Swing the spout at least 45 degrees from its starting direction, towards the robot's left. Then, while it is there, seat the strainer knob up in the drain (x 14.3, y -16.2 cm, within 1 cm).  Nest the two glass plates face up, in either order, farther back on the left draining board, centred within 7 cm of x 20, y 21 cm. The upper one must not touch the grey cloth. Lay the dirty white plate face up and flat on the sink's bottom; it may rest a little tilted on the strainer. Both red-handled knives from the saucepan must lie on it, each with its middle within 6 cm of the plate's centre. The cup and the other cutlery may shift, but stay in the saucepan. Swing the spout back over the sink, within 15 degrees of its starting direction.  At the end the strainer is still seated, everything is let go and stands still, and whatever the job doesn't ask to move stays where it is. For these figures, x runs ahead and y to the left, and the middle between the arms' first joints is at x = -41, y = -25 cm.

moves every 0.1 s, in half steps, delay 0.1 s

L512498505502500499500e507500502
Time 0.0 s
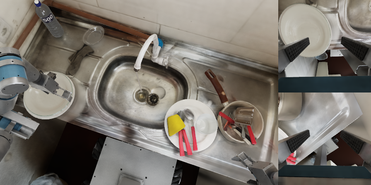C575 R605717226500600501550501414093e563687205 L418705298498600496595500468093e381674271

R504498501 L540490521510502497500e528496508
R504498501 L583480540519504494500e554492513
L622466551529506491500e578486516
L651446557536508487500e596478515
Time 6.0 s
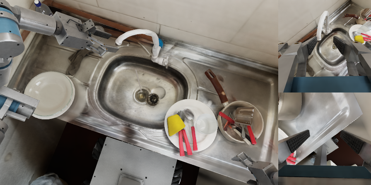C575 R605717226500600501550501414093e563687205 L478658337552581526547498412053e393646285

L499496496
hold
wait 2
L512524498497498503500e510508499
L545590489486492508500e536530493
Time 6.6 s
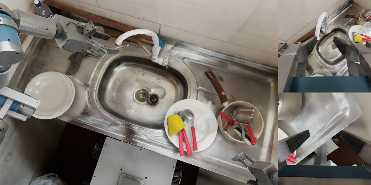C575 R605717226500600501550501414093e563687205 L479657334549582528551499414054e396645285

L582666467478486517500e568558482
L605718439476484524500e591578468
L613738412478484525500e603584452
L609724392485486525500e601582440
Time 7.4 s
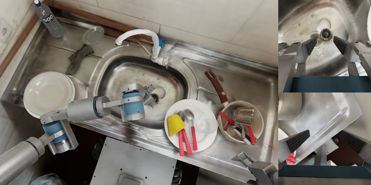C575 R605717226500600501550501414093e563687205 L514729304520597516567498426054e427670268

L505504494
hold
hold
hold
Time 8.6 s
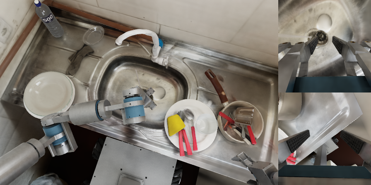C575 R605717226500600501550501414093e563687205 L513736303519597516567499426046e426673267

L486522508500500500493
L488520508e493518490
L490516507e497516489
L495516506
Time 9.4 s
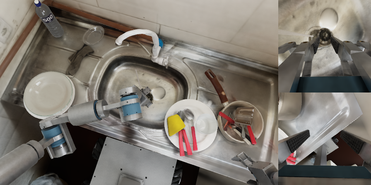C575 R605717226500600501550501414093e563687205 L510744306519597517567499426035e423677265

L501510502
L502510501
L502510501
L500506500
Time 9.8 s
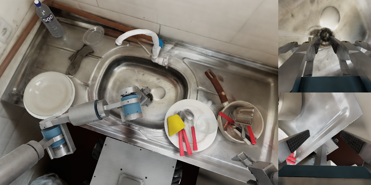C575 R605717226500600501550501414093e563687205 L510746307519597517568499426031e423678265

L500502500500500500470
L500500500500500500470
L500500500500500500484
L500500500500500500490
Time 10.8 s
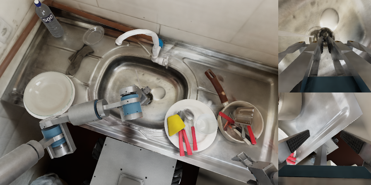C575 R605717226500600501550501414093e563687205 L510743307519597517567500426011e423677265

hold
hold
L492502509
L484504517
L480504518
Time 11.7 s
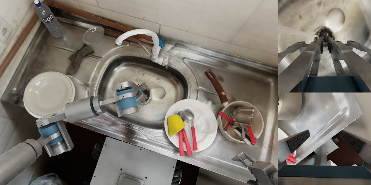C575 R605717226500600501550501414093e563687205 L506745311519597517568499426011e420677266

L500518500
L500514500
L500512500
L500508500500500500516
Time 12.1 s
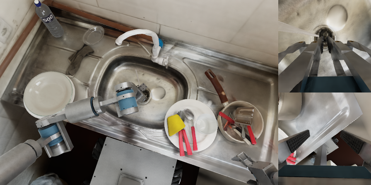C575 R605717226500600501550501414093e563687205 L506748312519597517568499427011e420678266

L500504500500500500516
L499502498500502500513
hold
hold
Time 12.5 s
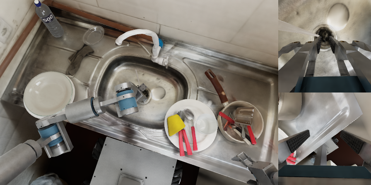C575 R605717226500600501550501414093e563687205 L506749312519597517568499426024e419679265

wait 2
L494472495500500500507
L491446490500500500507
L480426483
L472412477
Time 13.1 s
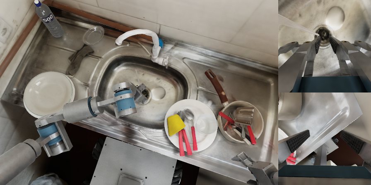C575 R605717226500600501550501414093e563687205 L505742309520597517567499426030e418678267

L464418469500500500484
L455426461500500500484
L461444468501500502485
L472458477501500502495e498504499
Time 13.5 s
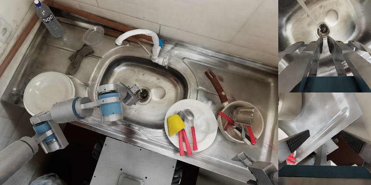C575 R605717226500600501550501414093e563687205 L497725302519597517567499426013e415676269

L486478488e501506496
L499496496
hold
hold
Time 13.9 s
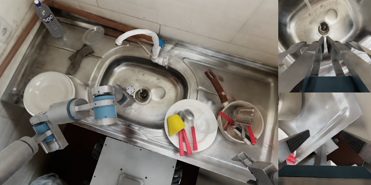C575 R605717226500600501550501414093e563687205 L494720300519597517567500426007e415676269

hold
L492498509e496502499
L475494528502498501500e490502501
L452488554506498505500e485500505
L423484577509496508500e481498506
L398480591508494512500e476498505
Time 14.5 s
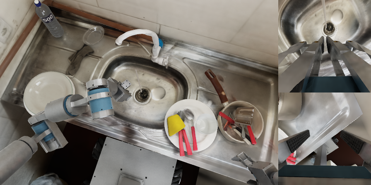C575 R605717226500600501550501414093e563687205 L486719309517597520568503426007e413676269

L374476596507494515500e473496508
L352476592505492515500e469496507
L332476582501490516500e466498506
L321478564497490518500e466496504
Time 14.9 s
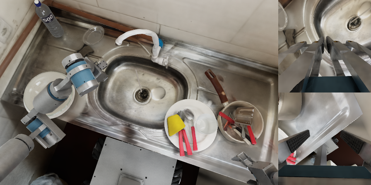C575 R605717226500600501550501414093e563687205 L457714329505597524569514429007e407676270

L315480543494490516500e464498505
L317484522489492514500e465498502
L325490501486492510500e467496502
L338492482483492507500e469498501
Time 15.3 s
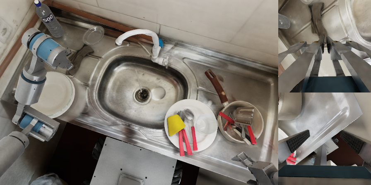C575 R605717226500600501550501414093e563687205 L417711336492598518571518432007e400675271

L356496466483492505500e473496500
L381498459484494503500e477498499
L406500457485496498500e479498500
L428500461487496498500e484496501
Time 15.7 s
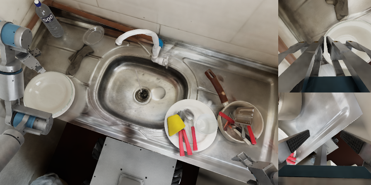C575 R605717226500600501550501414093e563687205 L388710329489599505573512432007e394675271

L449500469489498499500e490498501
L473500481495498497500e494498500
L491500492e498500499
hold
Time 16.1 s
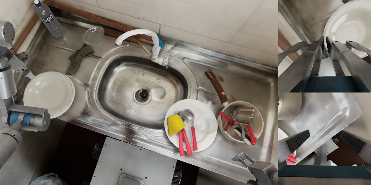C575 R605717226500600501550501414093e563687205 L379710324490599499574506433007e392674271

hold
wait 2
L498510501494500495500
L498524501489500491500
L498526501491498490500
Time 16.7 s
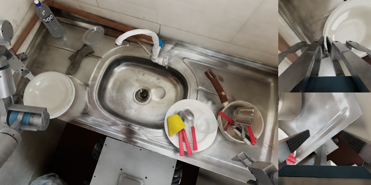C575 R605717226500600501550501414093e563687205 L378712323492600495574502433007e391674271

L499524498493498492500
L499520498
L499518498
L505512496
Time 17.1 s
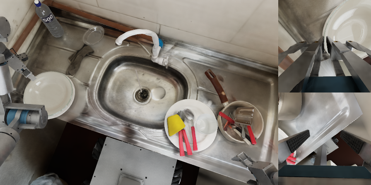C575 R605717226500600501550501414093e563687205 L378716323497600491575496434007e390673272

L510508491
L511504488
L512504490
L513506488
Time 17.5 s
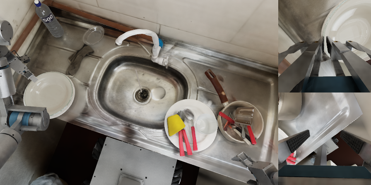C575 R605717226500600501550501414093e563687205 L380718322497600492575497434007e391676270

L513508488
L513506488
L513506488
L513504488
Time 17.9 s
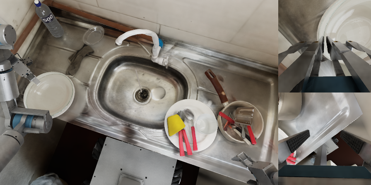C575 R605717226500600501550501414093e563687205 L382719320497600493575497434007e393678269

L513500488
L507480494
L501460498501500502500
L502448501510498514500
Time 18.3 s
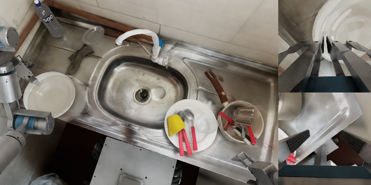C575 R605717226500600501550501414093e563687205 L384717317497600491575496434007e395678268

L505444503520498523500
L507448502521498527500
L507450502521496527500e534508494
L507448504523498527500e534506494
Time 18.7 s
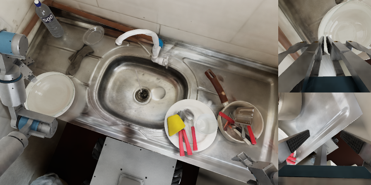C575 R605717226500600501550501414093e563687205 L385705318480598505575519436007e399678269

L505448503523498527500
L502458501517496522500
L503464503514498519500
L502480501509500510500
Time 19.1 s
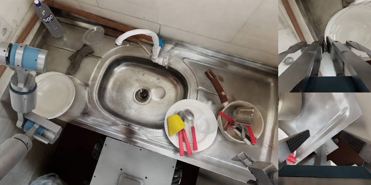C575 R605717226500600501550501414093e563687205 L386694319462591518570541442007e403679268

L500498500e515504495
Le513502496
hold
hold
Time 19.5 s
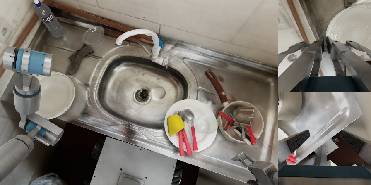C575 R605717226500600501550501414093e563687205 L386693318460589521569544443007e405679268

hold
hold
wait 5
L501502498e501504498
L504510493500500508500e505512490
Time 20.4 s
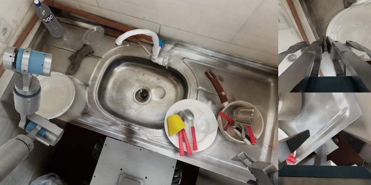C575 R605717226500600501550501414093e563687205 L386693318460589520570544443007e405680267

L506520486499498517500e513524479
L512528478500498521500e520532469
L519530471501500525500e525540459
L526530467504500528500e529546450
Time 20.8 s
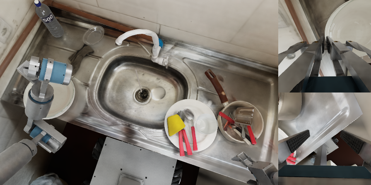C575 R605717226500600501550501414093e563687205 L388698314448583520564553444007e408685262

L534530461509502531500e530550441
L545526455511506530500e532550432
L551520449512508528500e536548424
L561512446518510524500e535544421
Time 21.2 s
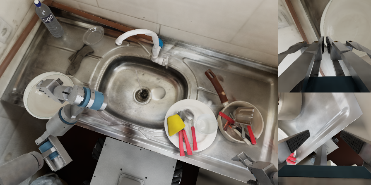C575 R605717226500600501550501414093e563687205 L397703306432568528548570447007e415695249

L566506442520512519500e533538417
L566498441522514516500e532532417
L565490439522512512500e530524420
L561486440521512506500e528518427
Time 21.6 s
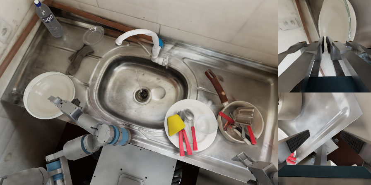C575 R605717226500600501550501414093e563687205 L410703294426552544533584456007e421703232

L553484447518510503500e524512434
L543484456515508500500e519508446
L531488465510506499500e513504461
L517492480506504500500e506502477
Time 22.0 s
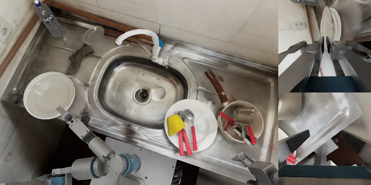C575 R605717226500600501550501414093e563687205 L421700283429544555529589465007e426705219

L506498492e502502491
hold
hold
hold
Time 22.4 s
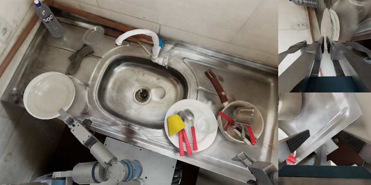C575 R605717226500600501550501414093e563687205 L423699281430543557528590466007e427706216

hold
L499510502500504500512
L497522505500506500512
L498528507500508500508e479514452
L498524507500508500500e483514449
L493524504500506500507
